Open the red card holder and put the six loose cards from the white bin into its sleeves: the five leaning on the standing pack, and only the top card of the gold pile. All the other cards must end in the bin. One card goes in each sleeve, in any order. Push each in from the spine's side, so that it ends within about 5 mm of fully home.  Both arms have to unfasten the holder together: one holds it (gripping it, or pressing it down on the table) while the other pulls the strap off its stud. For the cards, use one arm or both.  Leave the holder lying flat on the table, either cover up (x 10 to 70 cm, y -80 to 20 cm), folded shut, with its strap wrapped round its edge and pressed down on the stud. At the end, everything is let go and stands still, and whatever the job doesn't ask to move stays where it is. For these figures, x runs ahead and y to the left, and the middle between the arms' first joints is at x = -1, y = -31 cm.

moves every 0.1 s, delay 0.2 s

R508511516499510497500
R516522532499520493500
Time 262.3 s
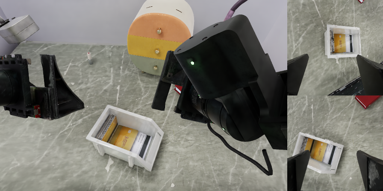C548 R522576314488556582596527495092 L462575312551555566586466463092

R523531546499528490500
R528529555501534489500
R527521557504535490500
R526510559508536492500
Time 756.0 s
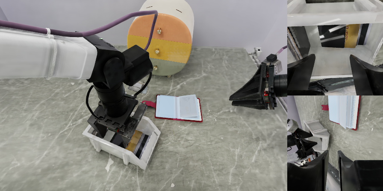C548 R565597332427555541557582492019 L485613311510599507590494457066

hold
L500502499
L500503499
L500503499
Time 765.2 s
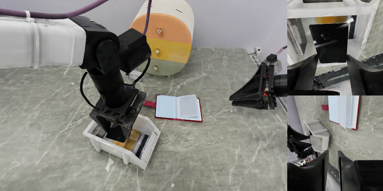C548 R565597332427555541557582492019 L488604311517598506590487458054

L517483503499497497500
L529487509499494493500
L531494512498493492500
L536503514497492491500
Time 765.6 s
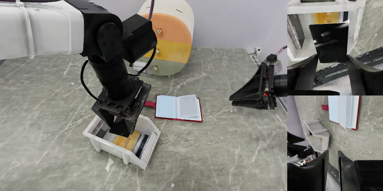C548 R565597332427555541557582492019 L492597311520598507590484460054

L540509516496492489500
L542508518497493489500
R486504503 L547509521498493487500
R472507506 L550509522498493486500
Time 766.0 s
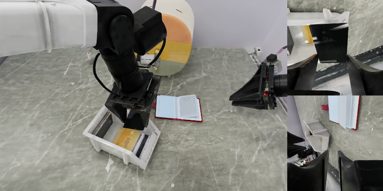C548 R565597332427555541557582492019 L501598315527596505592476467054

R465509507 L547510521499493486500
R464508508 L548513521498493486500
R470507512502502498500 L549514522498494485500
R478506513502504498500 L547512521499494486500
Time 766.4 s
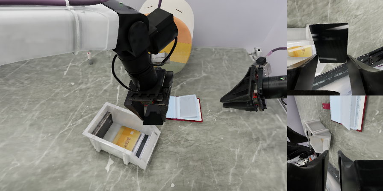C548 R556599332425554538556582492019 L512601319535593505591467475054

R483507511502504498500 L545513520499495486500
R488506509502503498500 L540512518499496488500
R492505508502503498500 L537510517499497488500
R494503506502502498500 L529507514500498491500
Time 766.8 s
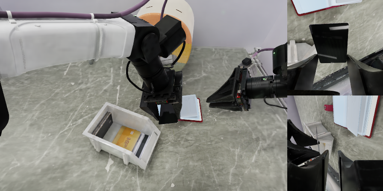C548 R550601334426555539556582491019 L523605323544590504589458481054

R494504505 L524507511500498492500
R494504504 L522505510501499493500
R494504503 L522505510501499493500
R494504502 L521506510501500493500
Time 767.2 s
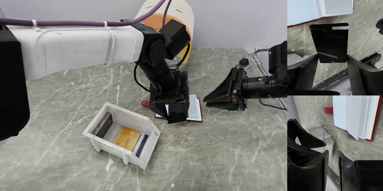C548 R549602335427555541556582491019 L528607326548588504587453484054

R495504502 L519507509500500494500
R495504502 L518507508500500494500
R495504502 L518507509501499494500
R495504502 L517506508501499494500
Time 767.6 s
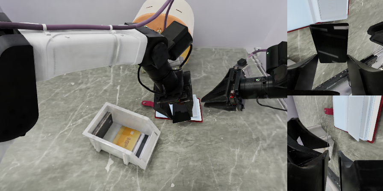C548 R548603336427555541557582491019 L532609327551586504586450486054

R496504502 L515505507501500495500
R497503502 L513504506501500496500
R498503501 L511503505501501496500
R498503501 L510503505502501496500
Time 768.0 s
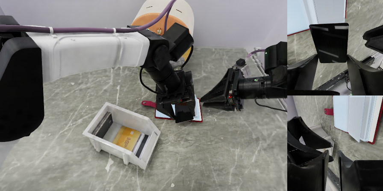C548 R547603336427555541557582491019 L534610328552585504585449487054

R498503501 L509502504502501496500
R498503501 L509503504502501497500
R499502501 L507503503
L505504502
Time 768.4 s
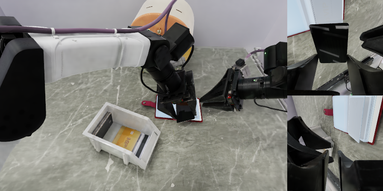C548 R546604336428555541557582491019 L535609329554584505584447486054

L503502501
L502498501
L501496501
L500497501
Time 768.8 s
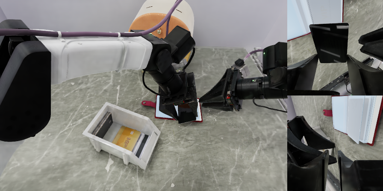C548 R546604336428556542558581491019 L536611329554584505583447486054

L500497500
L499498500
hold
hold
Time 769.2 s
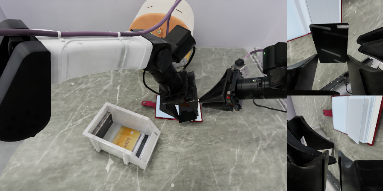C548 R546604336428556542558581491019 L536611329555584505583446486054

hold
R498501500
R496503501
R494504502
R494506503
R494507504
R495508504
R495509505
